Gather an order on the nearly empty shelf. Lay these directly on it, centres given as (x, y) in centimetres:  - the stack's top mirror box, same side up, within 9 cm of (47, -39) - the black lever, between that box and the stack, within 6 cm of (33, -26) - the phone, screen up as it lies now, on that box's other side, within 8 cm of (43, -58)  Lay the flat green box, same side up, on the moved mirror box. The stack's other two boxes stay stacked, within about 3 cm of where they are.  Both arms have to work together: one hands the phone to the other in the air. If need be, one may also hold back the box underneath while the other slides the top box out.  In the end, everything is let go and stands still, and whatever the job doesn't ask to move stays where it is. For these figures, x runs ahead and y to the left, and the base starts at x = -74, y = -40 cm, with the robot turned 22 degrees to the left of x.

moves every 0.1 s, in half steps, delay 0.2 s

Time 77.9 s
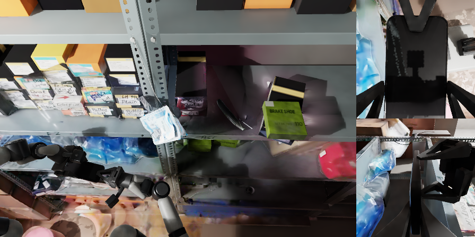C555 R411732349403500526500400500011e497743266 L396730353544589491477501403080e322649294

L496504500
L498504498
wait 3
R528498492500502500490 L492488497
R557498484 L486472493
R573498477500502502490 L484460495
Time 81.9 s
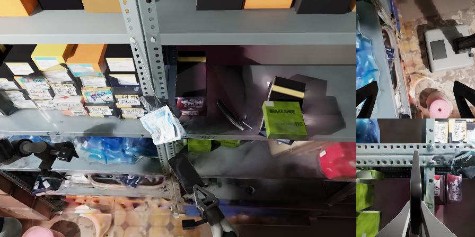C555 R506720331450502586498400501011e487744228 L391719349544589490476500403090e313656287

R547476487500516500490
R541480489500516500490e493512514 Le492518504
R549470487500518500490e493512518 Le492520505
R565454480504522502490
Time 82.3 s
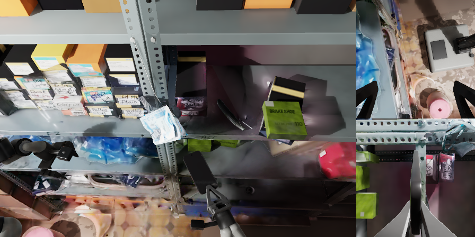C555 R517714329462501593499400501011e487745229 L391719350544589490476501403090e313657287

R547468485502516500490
R541472487500516500490
R549462487500518500490
R557452484500522498490e507500522
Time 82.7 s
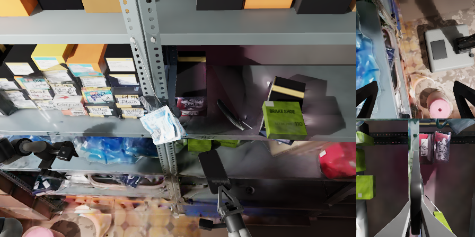C555 R528708326475500597500400500011e486746232 L391719350544589490476501403090e312658288

R541466489498516498490e505504522 Le492520505
R533470490500512498490 Le492522505
R533476488500512500490
R533478488500514500490
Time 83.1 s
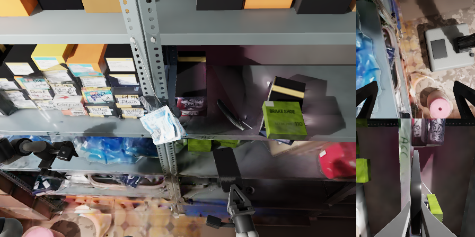C555 R537701324486501599499400501011e487746234 L391718350544589490476501403090e311660288

R524480492500510498490
R520484495500508498490
R516486495498506498490
R514488495498506498490 Le494520504
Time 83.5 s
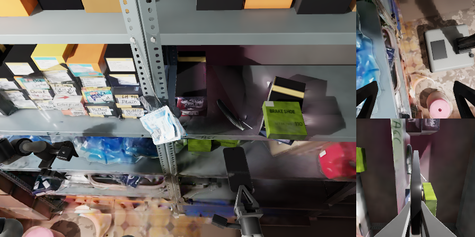C555 R543697322494500600500400500011e488745235 L391719350544589490476500403090e311661288

R514490495 Le492522505
R514490495500506498490
R512490495
R508490495
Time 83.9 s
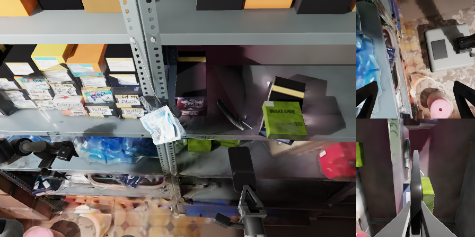C555 R545695321497500600500400500011e489744236 L391719350544589490476501403090e310663289

R502494498
R502496498
hold
hold
